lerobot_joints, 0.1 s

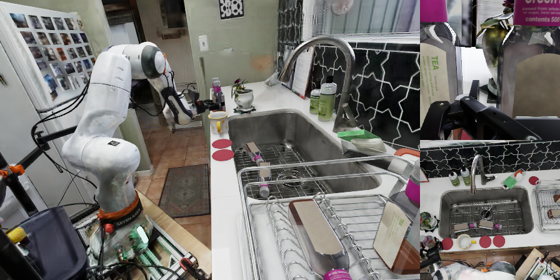R joints 19 32 12 -107 -124 109 -38, 749 210 331, 92 -39 1, -39 -92 0, 87. Camera -119 -617 675, 60 67 -44, 70 -71 -13
{"j1.pos": 19.2, "j2.pos": 32.4, "j3.pos": 11.6, "j4.pos": -107.0, "j5.pos": -123.7, "j6.pos": 109.3, "j7.pos": -37.6, "grip.pos": 100}

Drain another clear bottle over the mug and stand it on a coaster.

{"j1.pos": 19.2, "j2.pos": 22.7, "j3.pos": 14.3, "j4.pos": -114.6, "j5.pos": -117.9, "j6.pos": 110.1, "j7.pos": -39.5, "grip.pos": 100}
